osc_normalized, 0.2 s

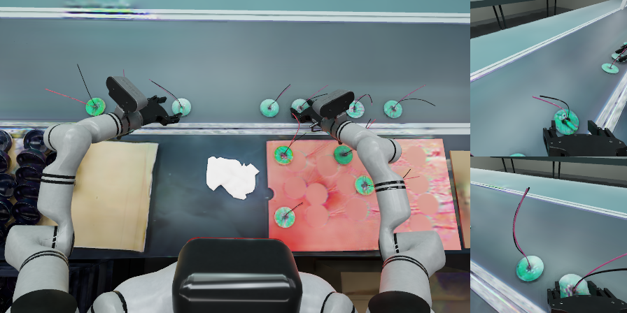R 492 -232 17, 60 34 -72, 50 -87 1, 56. L 464 171 59, 50 -49 -72, -70 -71 0, 63. Camera 149 0 863, 21 -3 -98, 1 -100 3

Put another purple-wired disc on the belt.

[-0.001, 0.002, -0.011, 0.009, 0.001, 0.001, -1.00, 0.000, 0.000, 0.000, 0.000, 0.000, 0.000, -1.00]
